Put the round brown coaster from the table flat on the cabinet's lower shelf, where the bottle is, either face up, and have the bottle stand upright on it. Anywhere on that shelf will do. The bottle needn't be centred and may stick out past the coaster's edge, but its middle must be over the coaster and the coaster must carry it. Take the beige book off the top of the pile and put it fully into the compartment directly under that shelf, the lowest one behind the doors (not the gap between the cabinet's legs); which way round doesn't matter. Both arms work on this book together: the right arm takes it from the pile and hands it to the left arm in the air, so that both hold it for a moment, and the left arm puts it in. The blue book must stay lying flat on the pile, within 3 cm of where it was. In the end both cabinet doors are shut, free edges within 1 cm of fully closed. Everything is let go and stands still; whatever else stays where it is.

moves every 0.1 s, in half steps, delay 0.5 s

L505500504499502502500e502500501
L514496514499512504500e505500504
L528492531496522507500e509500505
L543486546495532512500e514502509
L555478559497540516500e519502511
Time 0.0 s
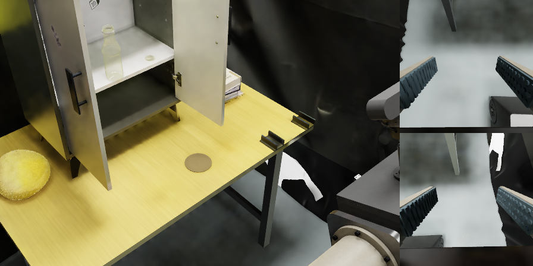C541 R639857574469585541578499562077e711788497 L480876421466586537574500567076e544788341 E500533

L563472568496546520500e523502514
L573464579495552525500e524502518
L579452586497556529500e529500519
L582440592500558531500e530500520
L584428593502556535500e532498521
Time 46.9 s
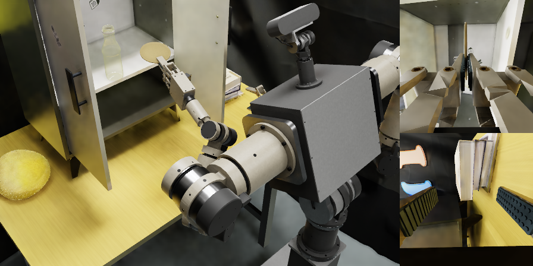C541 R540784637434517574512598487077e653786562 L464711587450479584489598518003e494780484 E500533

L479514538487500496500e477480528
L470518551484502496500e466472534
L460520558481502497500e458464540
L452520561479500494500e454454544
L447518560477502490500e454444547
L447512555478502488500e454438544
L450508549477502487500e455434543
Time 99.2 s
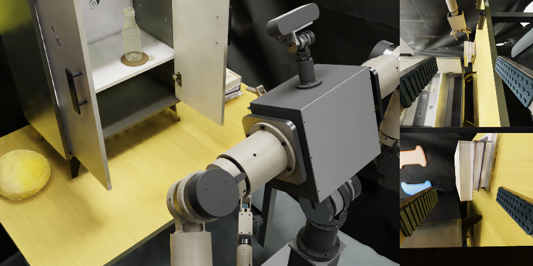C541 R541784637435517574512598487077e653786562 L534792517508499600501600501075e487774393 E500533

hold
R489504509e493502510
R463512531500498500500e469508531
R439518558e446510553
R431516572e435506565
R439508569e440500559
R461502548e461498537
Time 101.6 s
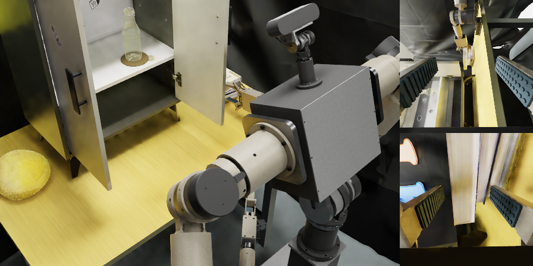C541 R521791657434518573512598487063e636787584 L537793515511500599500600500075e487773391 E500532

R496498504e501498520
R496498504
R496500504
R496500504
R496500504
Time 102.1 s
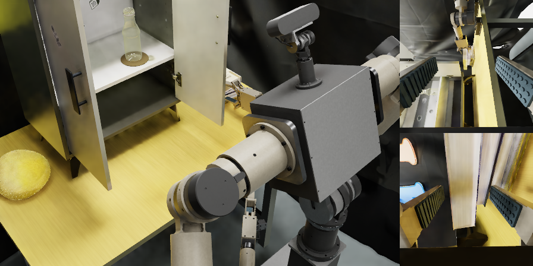C541 R520791659434518573512598487063e635787586 L537793515511500599500600500075e487773392 E500532

R497498503
R497498503
R497500506
R499500504e502498515
R497500503e502498515
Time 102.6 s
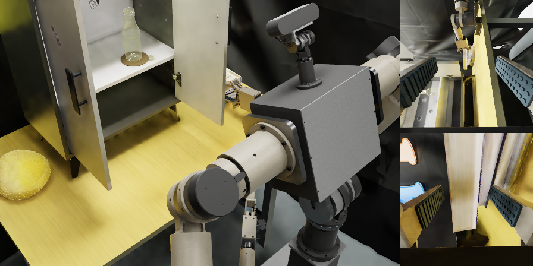C541 R519791660434518573512598487063e634786588 L537793515511500599500600500075e487773392 E500532

R494498503
R497498503
R497500503
R497500503
hold
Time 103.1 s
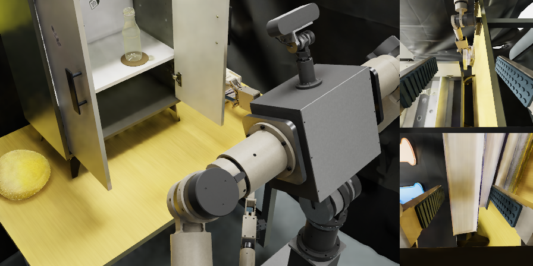C541 R518791661434518573512598487063e634786590 L537793515511500599500600500075e487773392 E500532

hold
hold
hold
R500500500500500500460
R500500500500500500460
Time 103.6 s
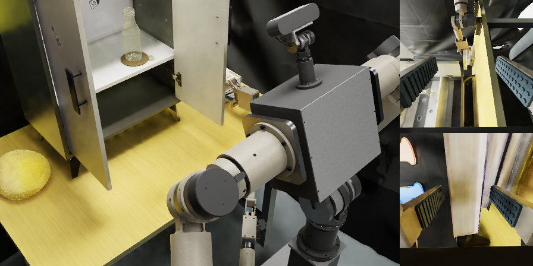C541 R518791662434518573512598487063e633786591 L537793515511500599500600500075e487773392 E500532

R500500500500500500460
R500502500500500500460
R500502500500500500460
R500502500499500501460
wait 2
R510500492
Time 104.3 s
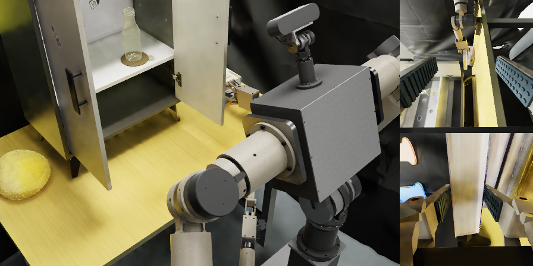C541 R518791662434517573512599488043e633786591 L537793515511500599500600500075e487773392 E500533

R518500484
R519502479
R511502488
R511500488
R518500481
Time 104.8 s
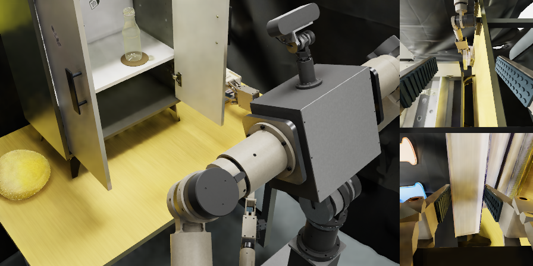C541 R518791661434517573512599487043e633786591 L537793515511500599500600500075e487773392 E500533

R519500479
R511500488
R503502497500500500516
R501500499500500500516
R501500499500500500514
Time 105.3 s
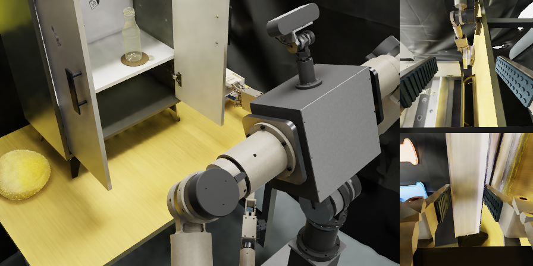C541 R522791656433517573512599487043e637787588 L537793515510500599500600500075e487773391 E500533

hold
hold
hold
hold
R492502509
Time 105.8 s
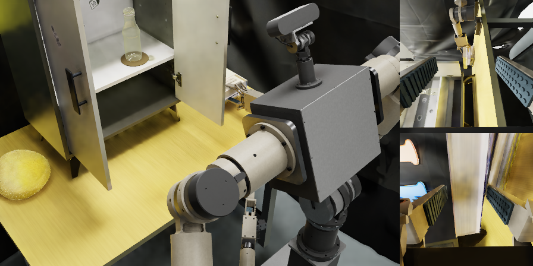C541 R524790655433517573511599487058e639787586 L537793515510500599500600500075e487773391 E500533

R484504518
R487502518
R487500518
R482502519
R485502516
R493500507500500500460
R499500501500500500460
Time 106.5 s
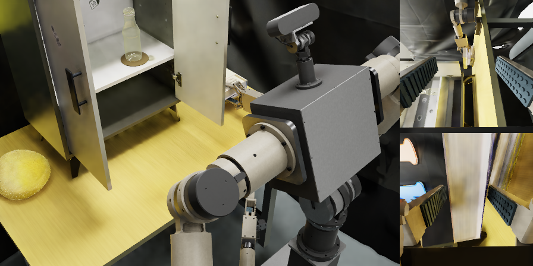C541 R521791657433517573512598487058e637787588 L537793515511500599500600500075e487773391 E500533

R500500500500500500460
R500502500500500500460
R500502500500500500460
hold
hold
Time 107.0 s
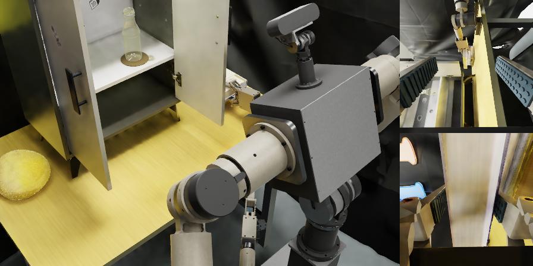C541 R518791660433517573512599488048e634786591 L537793515511500599500600500075e487773391 E500533

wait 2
R503490500
R507478498503500503490
R507472498504500504490e510502509
R506474500503500503460
R506472500504500504460
R507476498504500504460
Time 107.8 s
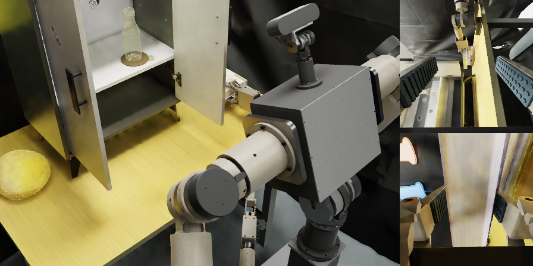C541 R519791660433517573512599488048e634786591 L537793515511500599500600500075e487773391 E500533

R506478497502500504460
R504474498503500503460
R506472500506500503460
R506470500504500504490
R507470498504500504490
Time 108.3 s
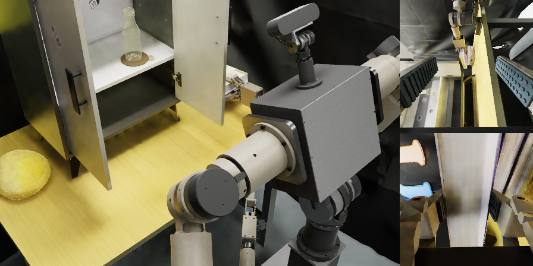C541 R521784660433512573508599491041e636786592 L537793515511500599500600500075e487773391 E500533

R506476500
R506476500503500503490
R507470498504500504490
R507470498504500504490
R506472500504500504490
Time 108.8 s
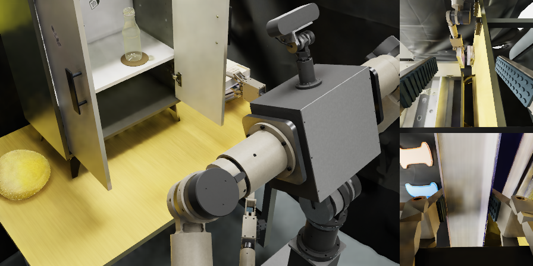C541 R522777660433507574505600494041e637787592 L537793515511500599500600500075e487773391 E500533

R506472500506500503490
R506474500506500503490
R501484499
R501494499
hold
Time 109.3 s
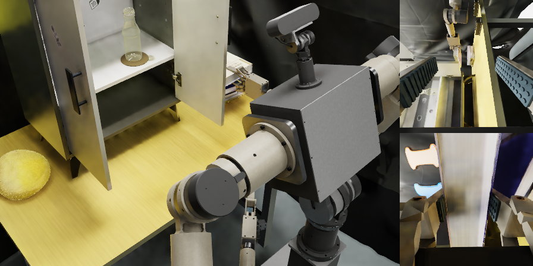C541 R524771659433503574502600497041e638787592 L537793515511500599500600500075e487773391 E500533

hold
hold
hold
R498498496e501500501
R501498484504500498490e506500503
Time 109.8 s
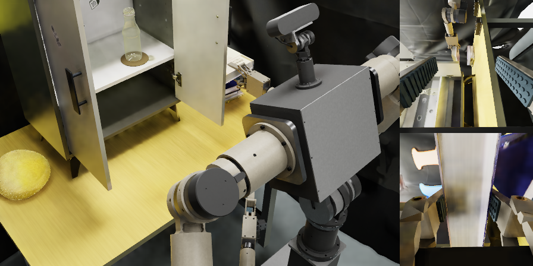C541 R525767659433501574500600499041e639787592 L537793515511500599500600500075e487773391 E500533

R507500469507500498490e513500504
R512502451508500497490e519502503
R516504436511498494490e523502505
R521506421513498495490e528502504
R529510410514498497490e530502503
R538514396513494498490e536502503
R549518388511492500490e540500504
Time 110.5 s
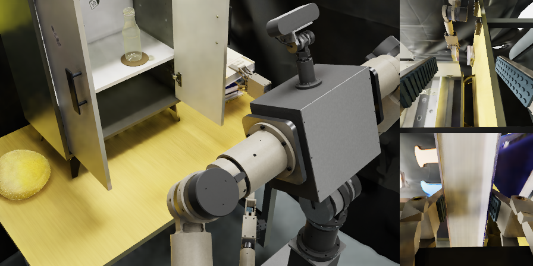C541 R526767653433498574502600505041e642787593 L537793515511500599500600500075e487773391 E500533

R562522383510492501490e540500501
R574526381506490503490e541500500
R586528383501490501490e542498498
R596526390496490502490e542498495
R603526399492488503490e545496495
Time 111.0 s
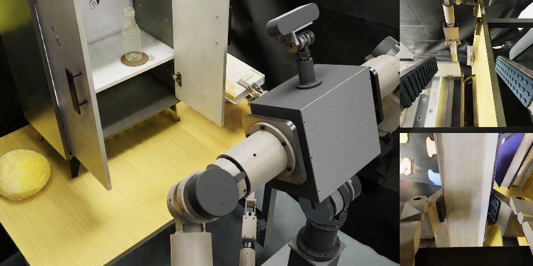C541 R535769630431492572505599516041e649787594 L537793515511500599500600500075e487773391 E500533

R608524412490490502490e544496497
R609522426489492500490e541496494
R604518440486492501490e539494496
R596514455484494499490e537494496
R583512465486496498490e531494496
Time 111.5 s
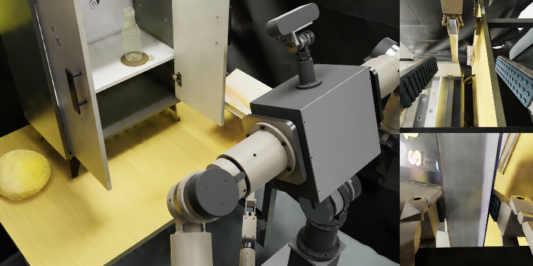C541 R561776596424489564500599517041e661787593 L537793515511500599500600500075e487773391 E500532

R567508475489496498490e525494496
R549506482493498499490e518496498
R529504492496500499490e510498498
R510500498e504498501
hold
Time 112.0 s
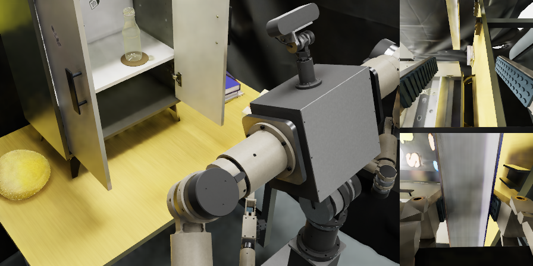C541 R587780582421496561499600505041e671786592 L537793515511500599500600500075e487773391 E500532

hold
hold
hold
R474506478499490501490e482504502
R415522424497468503490e439514504
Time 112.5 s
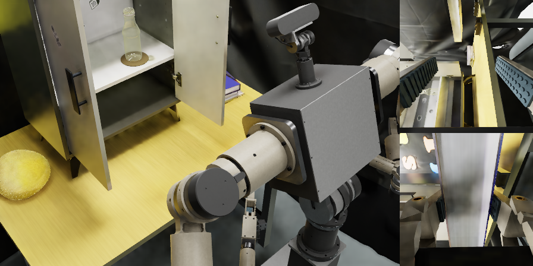C541 R596781579420501560500600500041e672785592 L537793515511500599500600500075e487773391 E500532

R363536369499448504490e396518507
R351542343500438503490e373512509
R380538356503444500490e383502510
R429522408504466501490e422496505
R475506469501488501490e470498500
R496500496
hold
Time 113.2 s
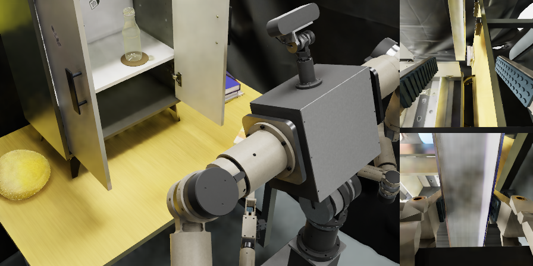C541 R570790552404501528500600498041e658788592 L537793515511500599500600500075e487773392 E500532

hold
hold
L502498513500500500496
L505496524
L504496525
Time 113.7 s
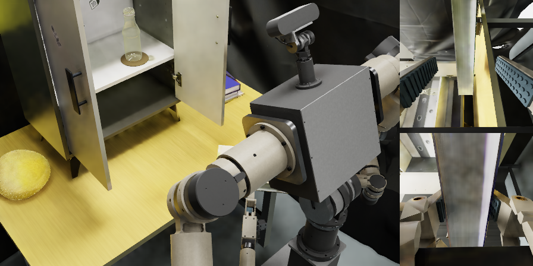C541 R561793541401500513500600500041e645788594 L537793515511500599500600500075e488774392 E500532

L502498515e495510514
L502498513500502500500e493510513
L504498520
L502496524
L502498521
L500500511
L500500511
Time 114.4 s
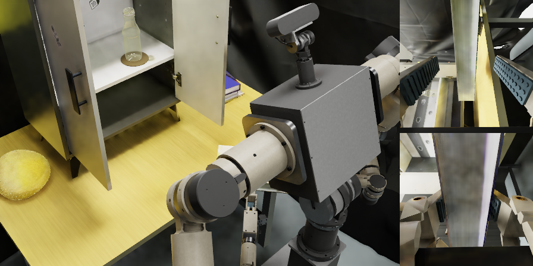C541 R561793541401500513500600500041e645788594 L538793520511500599500600500072e489776395 E500532

L501498517
L501498517
L501500514
L502500513
L500500511
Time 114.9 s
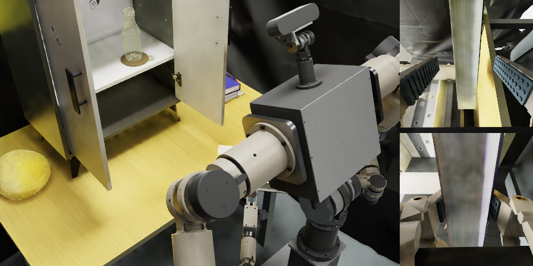C541 R561793541401500513500600500041e645788594 L539793525512500599500600500072e491778397 E500533

L500500508
L500498508
L500498508
L500500508
L500500508
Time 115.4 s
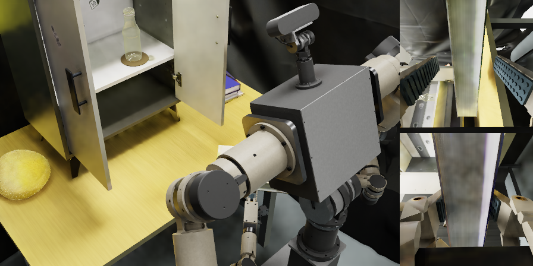C541 R561793541401500513500600500041e645788594 L539793529512500599500600500072e493780399 E500533

L499500507
L500500506
L500500506
L500500506
L500500506
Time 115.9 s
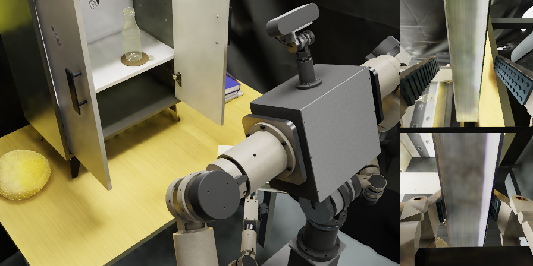C541 R561793541401500513500600500041e645788594 L539792531512500599500600500072e494780400 E500533

L499498504
L500498503
L502500504
L500500506
L500500506
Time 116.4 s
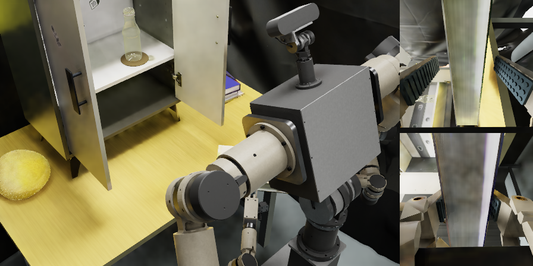C541 R561793541401500513500600500041e645788594 L539793532512500599500600500072e495781401 E500533

L500500506
L499500504
L500500503
L500500503500500500460
L499500501501500501460
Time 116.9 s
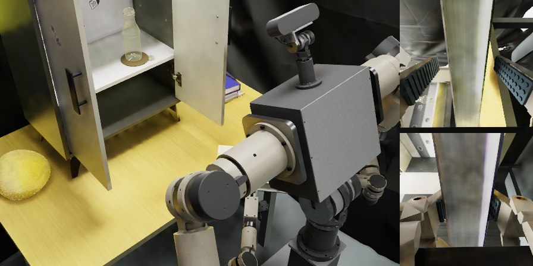C541 R561793541401500513500600500041e645788594 L540792533512500599500600500072e495782402 E500533

L500498500501500501460
L500498500500500500460
L500500500500500500460
L500500500500500500460
L500500500500500500460
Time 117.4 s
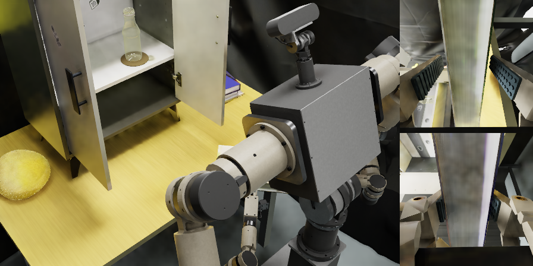C541 R561793541401500513500600500041e645788594 L540793534511500599500600500053e496782403 E500533

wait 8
R501500501500500500528
R501500501500500500528
R500500500500500500525
R500500500500500500507
hold
hold
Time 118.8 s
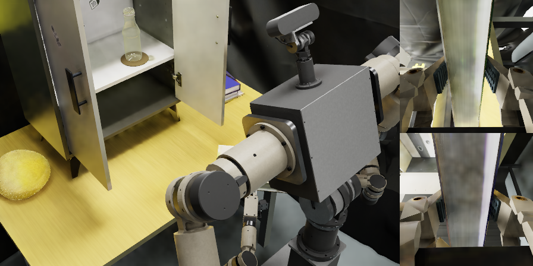C541 R561792541401500513500600500042e645788594 L540793534511500599500600500040e496782403 E500533

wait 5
R541500494e524504495
R618498484e567506483
R628496482e574504481
R558498491e536500490
R508500497
hold
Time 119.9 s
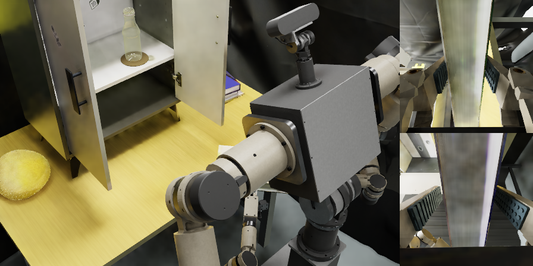C541 R563792541401500513500600500068e646788593 L540793534512500599500600500040e496782403 E500533

hold
hold
L480480507504492498490e510500498
L427434517513468498490e544496494
L362400512520440499490e582488488
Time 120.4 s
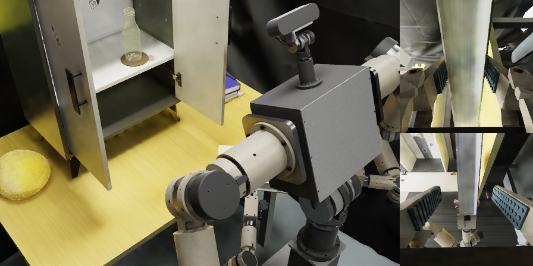C541 R581792538401500513500600500068e656789591 L540793534512500599500600500040e499781403 E500533

L315400483516422501490e603480485
L304424448506416500490e606472488
L334454427499426499490e589470494
L400480441496454499490e554478495
L466496477497486500490e518490498
L496500499
hold
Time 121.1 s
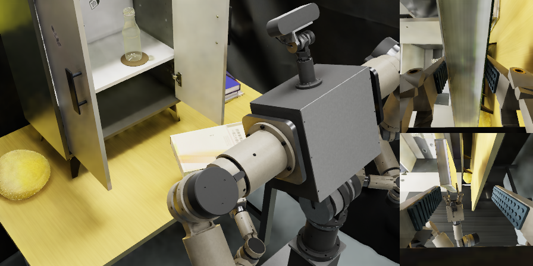C541 R581791538401500513500600500068e657789591 L500770531454488588495599511040e513779401 E500533

hold
hold
L499502504e499504504
L491508516e491514516
L479514532e477528531
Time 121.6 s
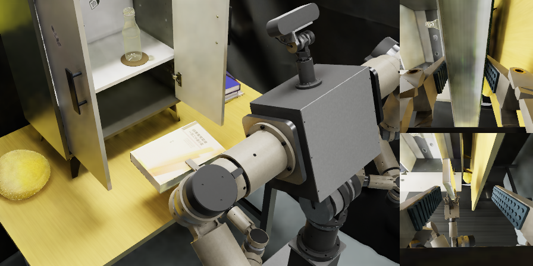C541 R581791538401500513500600500068e656789591 L487768524438490578493599508040e523776400 E500533

L468518547e465538547
L456520560501500501490e453544560
L444520573e442546572
L434516583e434542583
L425508591e427536591
L416498597502500504490e421526598
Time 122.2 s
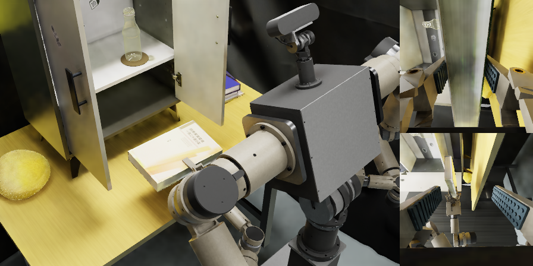C541 R581791538401500513500600500068e656789591 L482771530438490578494600508040e518781407 E500533

L411488597502498504490e418516601
L405476597e418504604
L406464590501496501490e422492600
L410456583e428484594
L418452574500496500490e434476583
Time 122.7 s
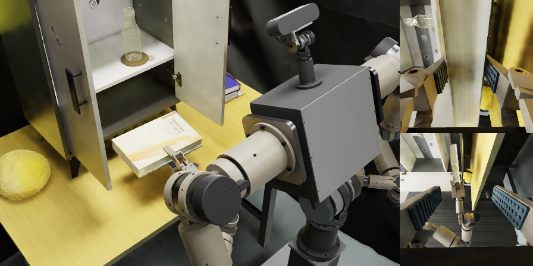C541 R581791538401500513500600500068e656789591 L463776553438490578493599508040e501790429 E500533

L428452561e444472573
L444456549501498501490e457474556
L458464534e469478542
L477476519500498500490e483486525
L492490506e495494512
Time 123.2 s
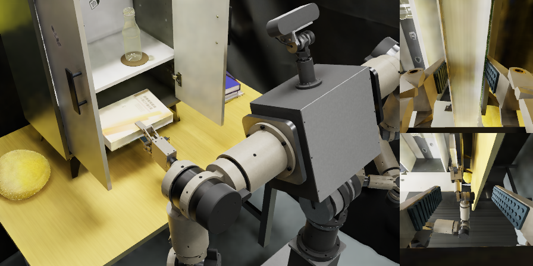C541 R581791538401500513500600500068e656789591 L440770575435490576493599507040e482789452 E500533

hold
hold
hold
hold
L500510500499500499490
